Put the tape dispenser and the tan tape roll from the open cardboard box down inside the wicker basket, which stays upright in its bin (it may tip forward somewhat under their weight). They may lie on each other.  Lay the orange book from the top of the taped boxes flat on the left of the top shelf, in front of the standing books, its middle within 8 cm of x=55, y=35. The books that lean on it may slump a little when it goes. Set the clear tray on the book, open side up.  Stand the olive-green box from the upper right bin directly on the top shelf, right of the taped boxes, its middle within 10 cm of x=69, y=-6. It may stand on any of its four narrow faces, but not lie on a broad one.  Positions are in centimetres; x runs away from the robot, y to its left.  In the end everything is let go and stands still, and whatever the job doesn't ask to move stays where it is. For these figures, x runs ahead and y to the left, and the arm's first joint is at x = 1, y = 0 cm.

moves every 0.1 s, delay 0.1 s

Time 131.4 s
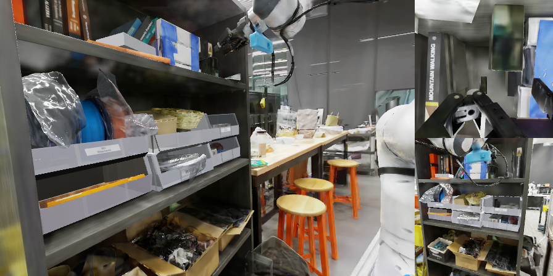C507 R516438466430535562434500425056e629440338

R511502488498502497500
R510504490498502497500
R508505491498502497500
R507506493498502498500
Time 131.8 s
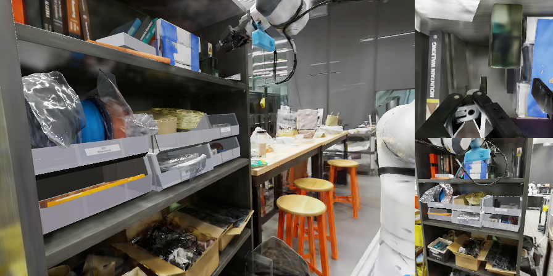C507 R517437465430535562434500425056e630440337

R506506493498501498500
R507505493498501498500
R506504494
R505502495
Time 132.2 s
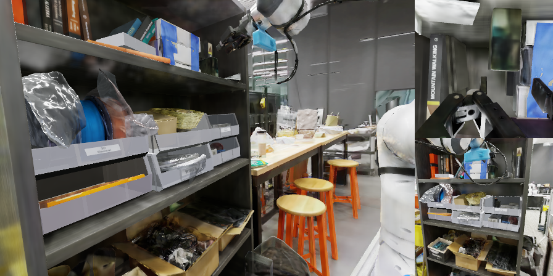C507 R518438464430537562434500425056e630440336

R502501497
hold
hold
hold
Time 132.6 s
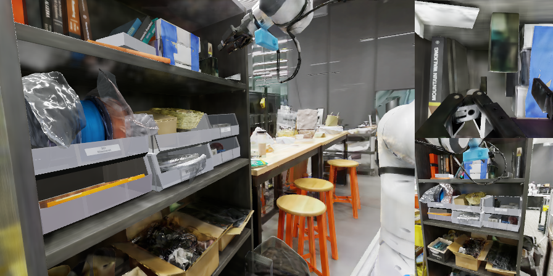C507 R519439463431538562433500425056e631441334

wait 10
R500498501
R500498501
R500498501
R500498501
R500498501
R500498501
hold
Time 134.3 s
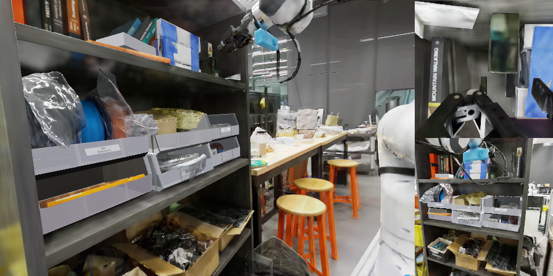C507 R519439463431538562433500425056e631441335

done
